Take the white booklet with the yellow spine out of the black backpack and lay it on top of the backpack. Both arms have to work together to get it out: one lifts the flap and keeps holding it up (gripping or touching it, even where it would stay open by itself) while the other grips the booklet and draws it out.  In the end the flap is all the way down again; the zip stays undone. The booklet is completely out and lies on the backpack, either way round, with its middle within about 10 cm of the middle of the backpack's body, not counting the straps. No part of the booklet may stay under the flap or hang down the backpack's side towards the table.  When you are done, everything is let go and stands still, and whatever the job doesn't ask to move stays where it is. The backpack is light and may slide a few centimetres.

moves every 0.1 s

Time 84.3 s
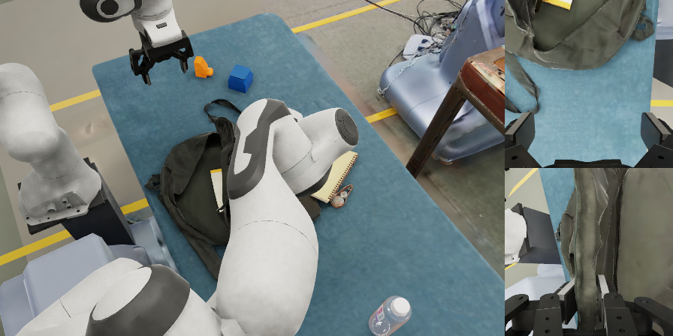C557 R494705386441577525580558512014e486614268 L451687440499600498412499453085e347600385

hold
hold
hold
hold
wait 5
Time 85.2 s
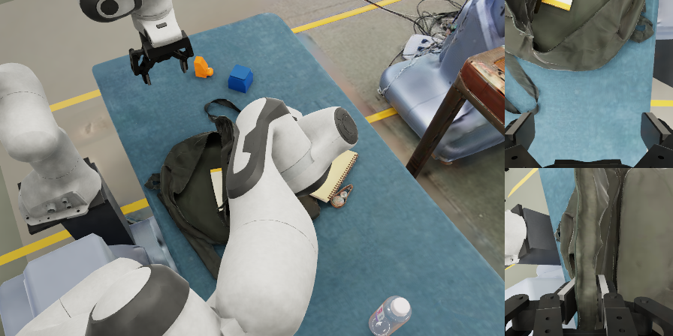C557 R494705387441577525581558513014e486614268 L451687440499600498412499453085e347600385

R501502499
R500502499
R500502503
R500502506
R499502508
R500502510
R501502511
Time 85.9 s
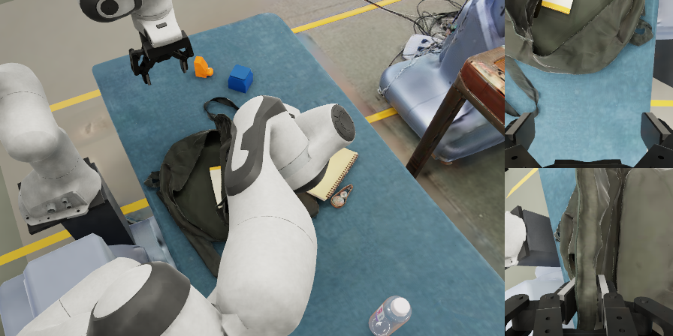C557 R493705389441577525581557514014e487614269 L451687440499600498412499453085e347600385

R502502511
R504502509
R504502507
R505502505
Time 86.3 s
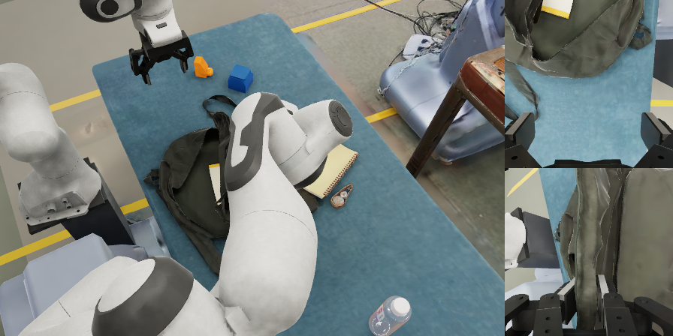C557 R492705391441577525581557514014e488614270 L451687440499600498412499453085e347600385

R505502503
R505502502
R505502502498502501490
R504502502
